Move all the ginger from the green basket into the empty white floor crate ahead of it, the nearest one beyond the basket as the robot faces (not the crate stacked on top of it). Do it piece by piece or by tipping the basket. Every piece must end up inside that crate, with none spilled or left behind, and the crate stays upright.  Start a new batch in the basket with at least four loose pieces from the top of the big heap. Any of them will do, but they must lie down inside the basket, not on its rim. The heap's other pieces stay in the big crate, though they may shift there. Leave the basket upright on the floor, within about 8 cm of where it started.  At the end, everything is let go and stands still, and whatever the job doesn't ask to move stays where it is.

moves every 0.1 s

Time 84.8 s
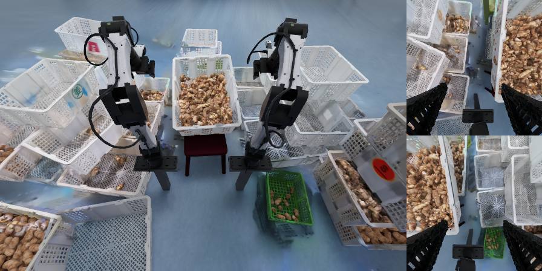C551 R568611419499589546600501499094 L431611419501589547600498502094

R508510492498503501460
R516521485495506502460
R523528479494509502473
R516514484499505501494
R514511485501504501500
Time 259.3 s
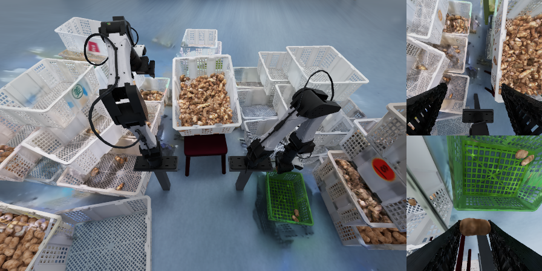C551 R604716359495599489492488401045 L431611419501589546600498502094

R491485534491515484500
R497490520493514487500
R501492523495512486500
R503494527496511484500
R502495537495508482500
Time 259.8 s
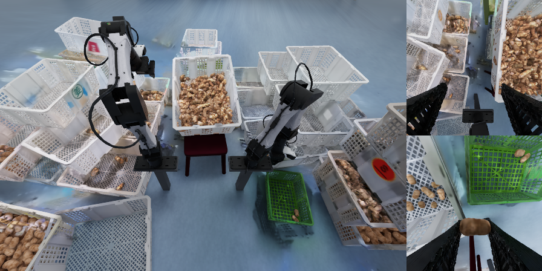C551 R599715371506598481486482403045 L431611419501589546600498502094

R505495529497507485500
R510498530499509484500
R512501533500510484500
R510504542499507482500
R510502535501506485500
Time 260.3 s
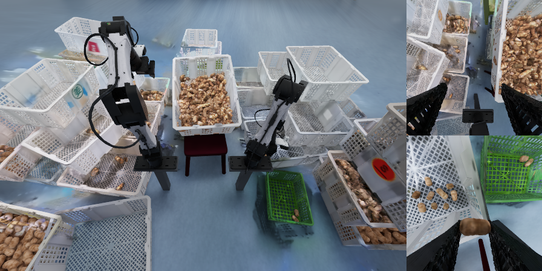C551 R597716385519596479483482403045 L431611419501589546600498502094

R514503534502508485500
R517505534503509484500
R518509543504509483500
R514505535504506486500
R518507534505508486500
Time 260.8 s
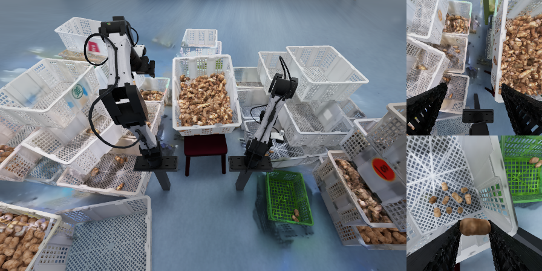C551 R599720397528594479477485404045 L431611419501589546600498502094

R523510534505509486500
R525515541506509485500
R520510534505507487500
R522511531506508487500
R526515530505509488500
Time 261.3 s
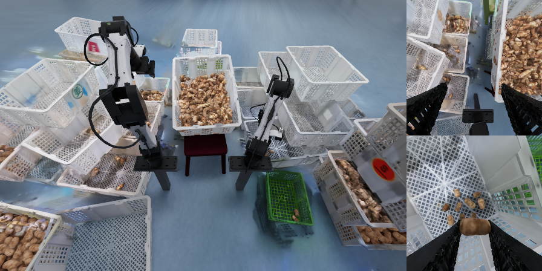C551 R604725407534592480469491405045 L431611419501589546600498502094

R530522533505509487500
R525516526505507489500
R525518520504508489500
R527522517503508490500
R530529520503509490500
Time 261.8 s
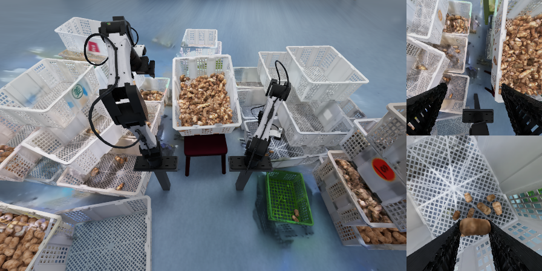C551 R611737417539590480463495407045 L431611419501589546600498502094

R525522514503508491500
R523518507502507491500
R521516504502507492500
R520517504501506493500
R518516502501506493500
